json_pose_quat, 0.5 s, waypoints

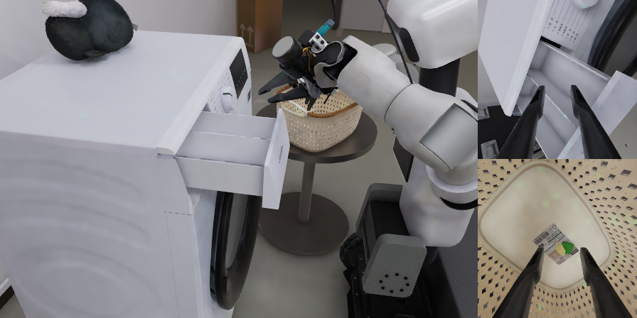R 219 -462 599, 22 -11 -97, 16 -98 15, 35. L 332 97 887, 77 -31 -56, -64 -36 -68, 27. Camera 324 762 1190, 8 -83 -56, -100 -10 0
{"right": {"position": [0.219, -0.462, 0.599], "rotation": [0.066, 0.989, 0.087, 0.103], "gripper": 0.035}, "left": {"position": [0.332, 0.097, 0.887], "rotation": [0.131, -0.692, 0.548, -0.451], "gripper": 0.027}}

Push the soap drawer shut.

{"right": {"position": [0.250, -0.462, 0.736], "rotation": [0.102, 0.944, 0.110, 0.294], "gripper": 0.036}, "left": {"position": [0.333, 0.097, 0.887], "rotation": [0.131, -0.691, 0.549, -0.451], "gripper": 0.028}}
